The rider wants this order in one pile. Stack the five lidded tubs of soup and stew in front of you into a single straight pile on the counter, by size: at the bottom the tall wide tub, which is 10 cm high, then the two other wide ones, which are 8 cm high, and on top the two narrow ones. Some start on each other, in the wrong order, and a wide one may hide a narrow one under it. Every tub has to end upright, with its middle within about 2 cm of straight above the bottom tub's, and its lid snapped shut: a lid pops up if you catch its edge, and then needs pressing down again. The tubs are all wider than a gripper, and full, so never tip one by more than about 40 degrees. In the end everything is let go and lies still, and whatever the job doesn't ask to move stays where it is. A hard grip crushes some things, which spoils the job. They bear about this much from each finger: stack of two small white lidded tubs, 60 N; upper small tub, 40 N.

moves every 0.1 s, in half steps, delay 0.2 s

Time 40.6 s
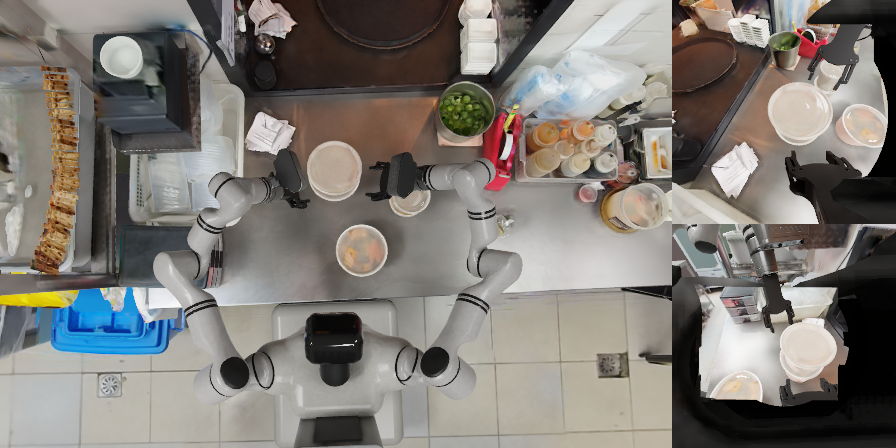C584 R528841307439579510514499599062e592798254 L484844302540590516536501407063e423794252

R512506437503508513500 L514516452503504484500
R513510432501508514500 L518520447501504483500
R513512435503510515500 L522520448503504481500
R513514432504512517500 L528520445504504480500
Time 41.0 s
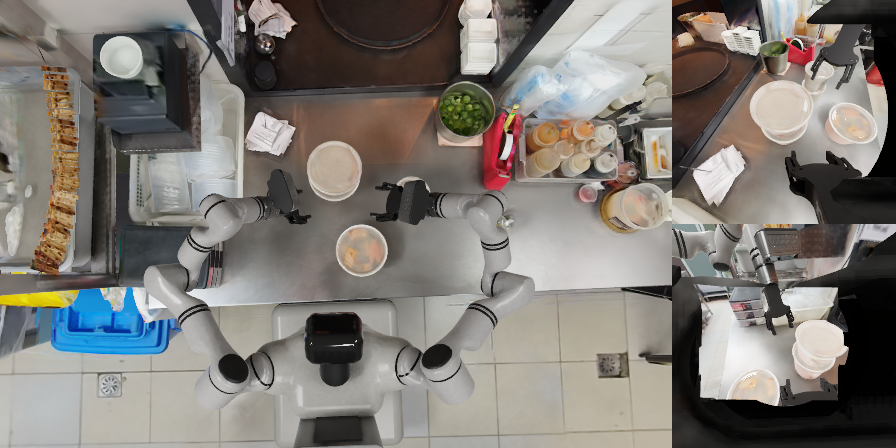C584 R532842294434574514519498598062e602809241 L485847293549586517533500406063e415803244

R514516433503510518500 L528518448504506480500
R517520436501510517500 L531518448504506480500
R520524439501512517500 L534518445505506481500
R519524440503512518500 L534518447505506481500
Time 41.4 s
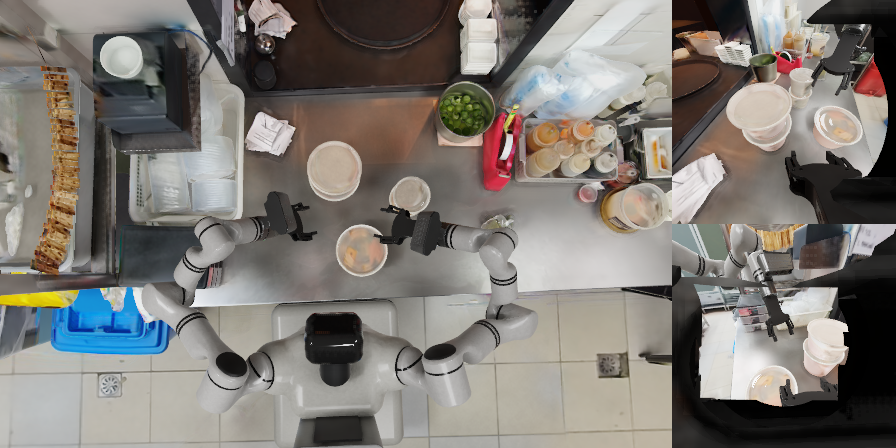C584 R535844281428566521526498597062e607820222 L490851283560578518530499404063e411814234

R521528444503510515500 L532520449504506483500
R520530449501510514500 L531518450503504484500
R517528454501508511500 L527514455503504487500
R511520468499506510500 L520508470503502490500
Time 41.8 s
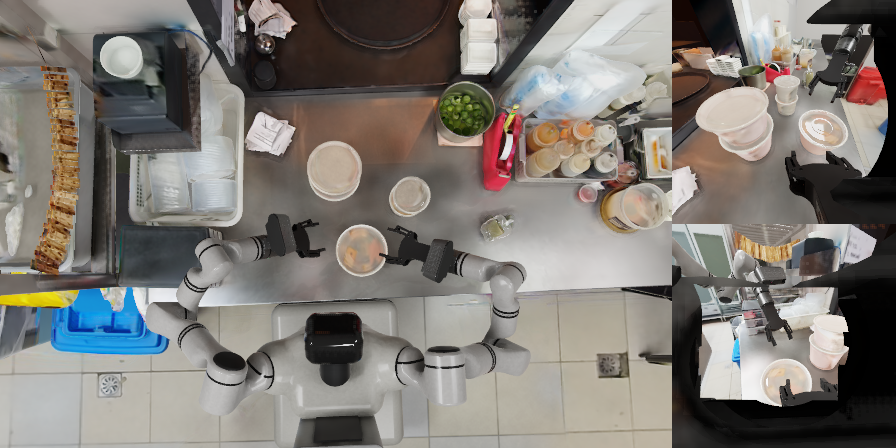C584 R539850269423557527532498595062e605828202 L496855272570570518525500403063e411824222

R508518478501506508500 L516506477502502491500e516526466
R507518482502504507500 L515506479502502494500e516522472
R506516484 L515506479
R503512487 L513504482501502496500
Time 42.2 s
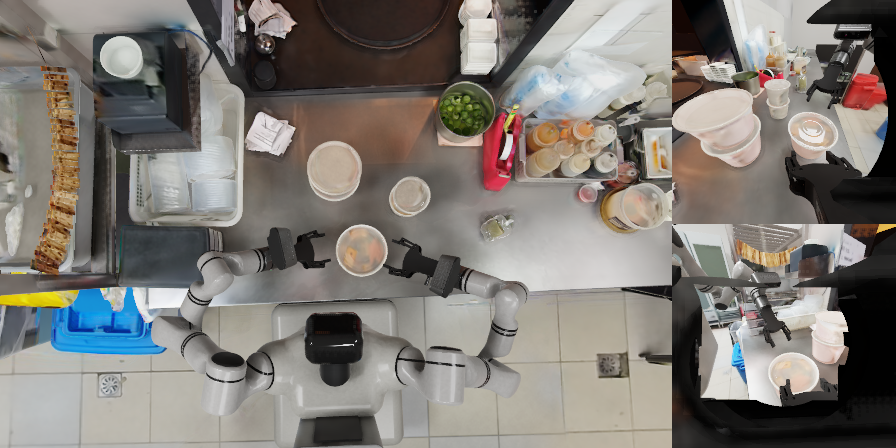C584 R542855263421553531536499593062e600831190 L499857266574565518524500403063e412830213

R502510488500502503500 L510502488
R502510488e480510486 L510502488
R502510488500502503500 L509500489501502496500
R502508491 L509500489
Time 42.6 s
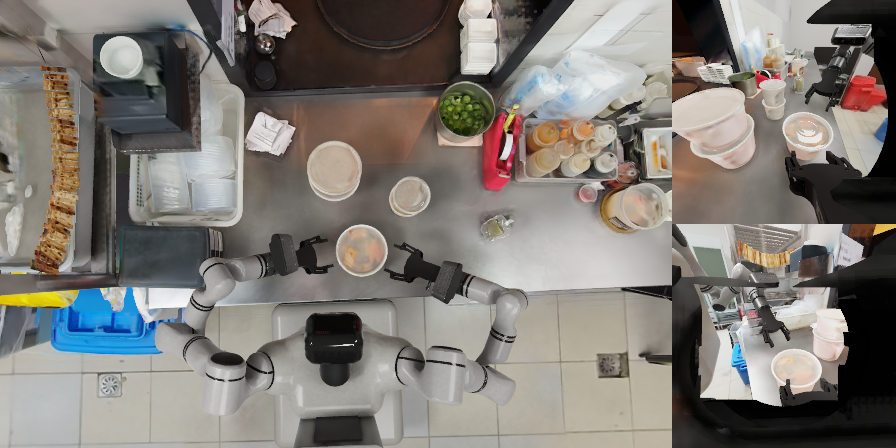C584 R543857260420552532537500593062e597831185 L501859263575563517523500403063e414832210

R502508494500502503500 L509500489
R501504498 L508500494
L503498500
hold
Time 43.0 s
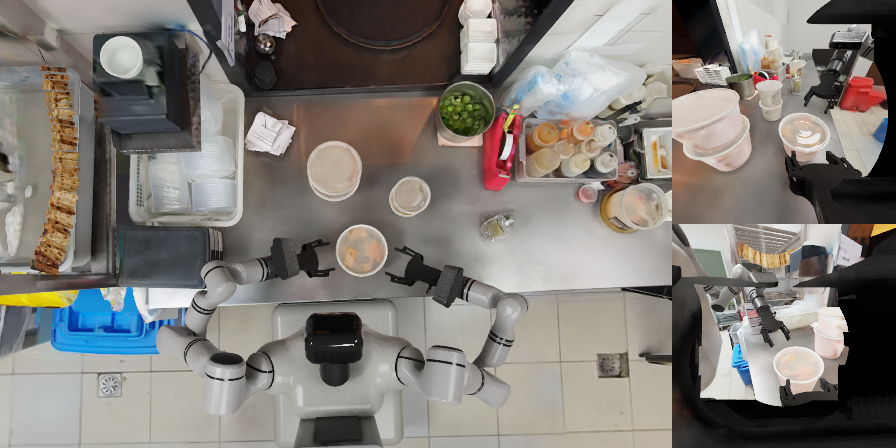C584 R543859258420551532537500593062e595832183 L502859261576562517522500402063e414833208

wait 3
R499520502 L503518500
R499540502 L504538501
R492550504 L506552502
R488546505 L509546505
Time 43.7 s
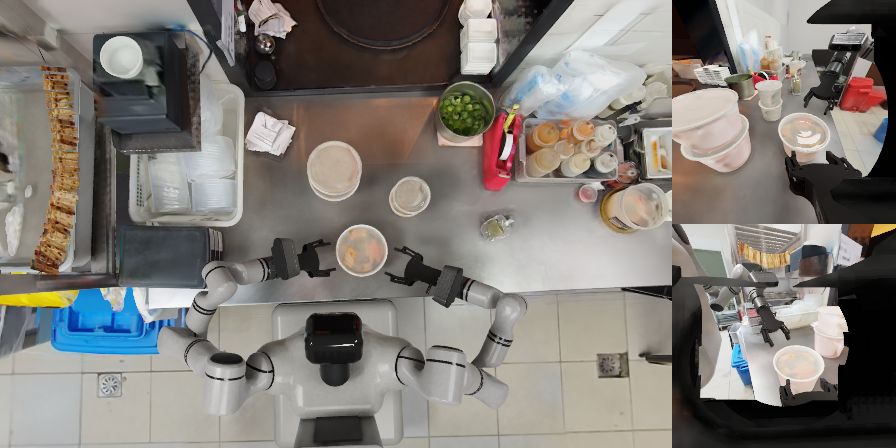C584 R543862258420550532537500593062e594833183 L503861261577562517522500402063e415834206

R488538505 L510540503
R493526505 L507526504
R489516507 L513516503
R482510509 L517510504
